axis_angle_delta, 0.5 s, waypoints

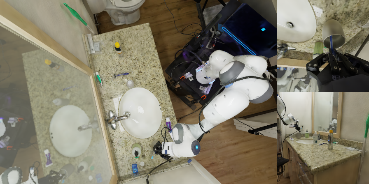R 730 67 136, 57 -14 -81, 23 97 -1, 12. Camera 587 -242 1128, -7 -7 -100, -69 73 0

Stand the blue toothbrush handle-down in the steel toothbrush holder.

position: 0.5 0.4 -0.4; rotation: 0.55 -0.61 0.57 1.3; gripper: 0.0
